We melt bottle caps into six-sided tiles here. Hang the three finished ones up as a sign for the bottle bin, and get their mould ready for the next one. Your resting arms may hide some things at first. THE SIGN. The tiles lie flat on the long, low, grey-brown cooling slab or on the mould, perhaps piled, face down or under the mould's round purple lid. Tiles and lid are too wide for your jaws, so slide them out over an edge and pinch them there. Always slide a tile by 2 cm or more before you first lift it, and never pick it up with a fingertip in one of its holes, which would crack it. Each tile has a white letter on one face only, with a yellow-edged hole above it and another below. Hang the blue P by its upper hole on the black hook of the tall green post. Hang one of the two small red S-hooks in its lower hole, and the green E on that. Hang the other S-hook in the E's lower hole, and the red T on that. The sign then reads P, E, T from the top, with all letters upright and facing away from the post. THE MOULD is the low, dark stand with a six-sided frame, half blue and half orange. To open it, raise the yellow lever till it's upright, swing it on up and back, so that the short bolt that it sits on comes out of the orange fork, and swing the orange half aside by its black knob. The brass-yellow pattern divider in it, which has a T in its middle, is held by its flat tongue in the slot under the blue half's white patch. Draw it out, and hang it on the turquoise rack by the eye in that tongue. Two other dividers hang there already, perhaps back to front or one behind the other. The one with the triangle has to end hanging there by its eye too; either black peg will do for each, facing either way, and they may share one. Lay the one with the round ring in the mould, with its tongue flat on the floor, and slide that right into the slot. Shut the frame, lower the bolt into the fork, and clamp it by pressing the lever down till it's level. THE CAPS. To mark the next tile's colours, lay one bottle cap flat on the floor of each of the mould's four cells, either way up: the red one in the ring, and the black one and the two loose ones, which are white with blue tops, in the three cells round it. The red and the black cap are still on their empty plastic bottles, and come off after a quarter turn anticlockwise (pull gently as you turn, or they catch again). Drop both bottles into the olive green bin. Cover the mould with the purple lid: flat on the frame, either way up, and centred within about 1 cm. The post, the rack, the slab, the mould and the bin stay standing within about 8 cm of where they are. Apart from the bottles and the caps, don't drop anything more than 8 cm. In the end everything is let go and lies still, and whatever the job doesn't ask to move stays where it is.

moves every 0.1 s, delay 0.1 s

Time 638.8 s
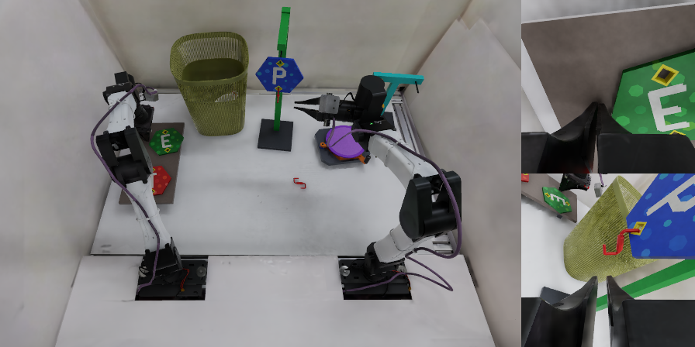C560 R522659400401505516508431572011 L393720419499595531599505488000

L509501496
L512501496
L516501495
L521501495
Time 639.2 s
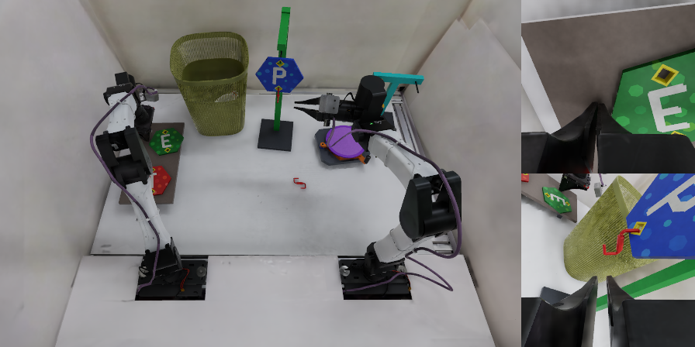C560 R522659400401505516508431572011 L393720419497595531599507488000

L520501494497499498500
L524502494497499497500
L527502494497499495500
L530502494497499495500
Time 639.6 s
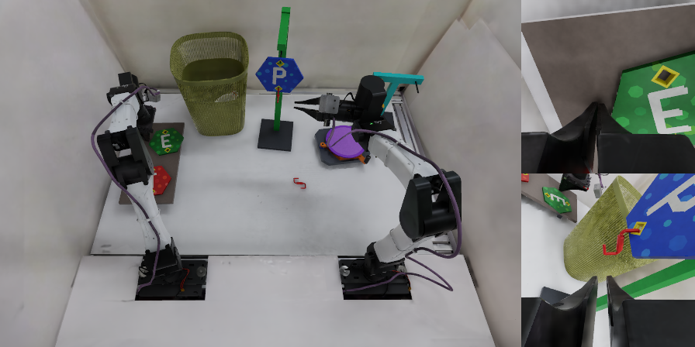C560 R522659400401505516508431572011 L393720419493595532599512488000

L531501494497499493500
L534502494497500493500
L535502494497500492500
L537502493497500492500
